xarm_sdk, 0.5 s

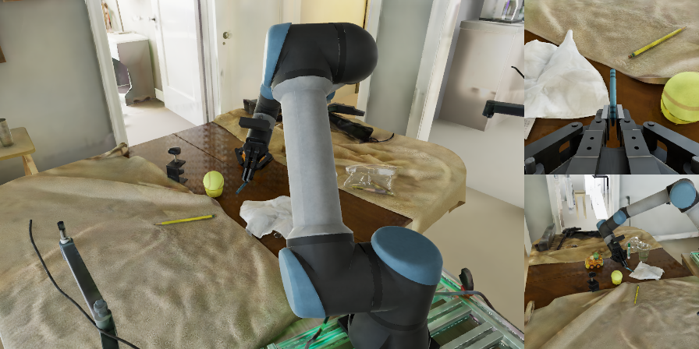R 600 21 73, -47 54 -70, 75 66 -1, 7. Camera -331 437 652, 78 -39 -49, -45 -89 0
arm.set_servo_cartesian([599.7, 20.9, 73.4, -179.5, -45.7, 130.9])
arm.set_gripper_position(71)

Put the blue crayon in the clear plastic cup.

arm.set_servo_cartesian([571.7, -11.7, 175.5, -167.8, -33.6, 106.6])
arm.set_gripper_position(1)
